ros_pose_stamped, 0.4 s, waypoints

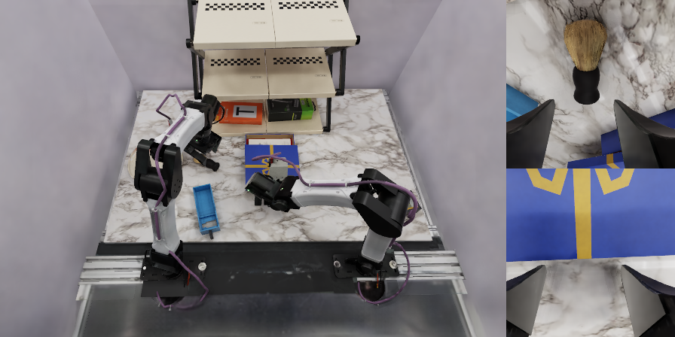R 236 -22 26, 63 -1 -78, 0 -100 1, 79. L 381 214 72, 13 23 -97, 86 -51 0, 63. Camera -179 54 929, 51 -1 -86, -1 -100 0
right_pose: {position: {x: 0.2362, y: -0.0221, z: 0.0256}, orientation: {x: 0.943, y: 0.000, z: 0.334, w: 0.004}}
right_gripper: {position: 0.0789}
left_pose: {position: {x: 0.3808, y: 0.2138, z: 0.0716}, orientation: {x: -0.862, y: -0.490, z: -0.113, w: 0.067}}
left_gripper: {position: 0.0627}

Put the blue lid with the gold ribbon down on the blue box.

right_pose: {position: {x: 0.2519, y: -0.0194, z: 0.0273}, orientation: {x: 0.944, y: 0.005, z: 0.330, w: 0.002}}
right_gripper: {position: 0.0800}
left_pose: {position: {x: 0.3814, y: 0.2137, z: 0.0715}, orientation: {x: -0.862, y: -0.490, z: -0.113, w: 0.066}}
left_gripper: {position: 0.0625}
